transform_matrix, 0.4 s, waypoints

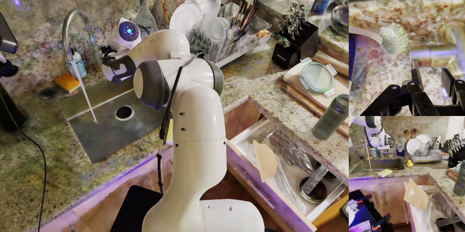R 667 577 281, 47 55 -69, -76 65 0, 38. Camera -158 12 1023, 58 19 -79, 31 -95 0
matrix: -0.453 -0.756 0.472 0.667 -0.522 0.654 0.548 0.577 -0.723 0.001 -0.691 0.281; gripper: 0.038

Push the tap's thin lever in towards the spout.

matrix: -0.449 -0.762 0.467 0.648 -0.523 0.648 0.554 0.535 -0.725 0.004 -0.689 0.325; gripper: 0.055
